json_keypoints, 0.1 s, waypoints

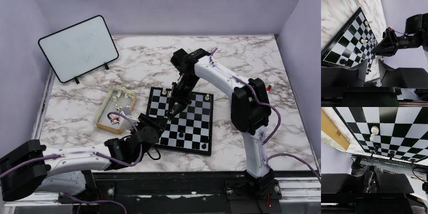R 267 -8 111, -31 40 -87, -31 -90 -30, 17. L 217 31 135, 87 -30 -39, 24 -42 87, 37. Camera -169 45 953, 48 -1 -88, -2 -100 1
{"right": {"points": [303.9, -56.0, 215.2, 272.8, 8.3, 117.0, 261.2, -25.2, 105.8]}, "left": {"points": [113.0, 67.6, 181.2, 224.4, 19.2, 159.6, 210.4, 43.3, 109.5]}}

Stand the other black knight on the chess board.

{"right": {"points": [302.4, -45.7, 219.7, 272.4, 15.8, 120.7, 264.6, -1.5, 114.3]}, "left": {"points": [113.2, 68.4, 180.6, 224.7, 20.0, 159.4, 210.7, 44.1, 109.0]}}
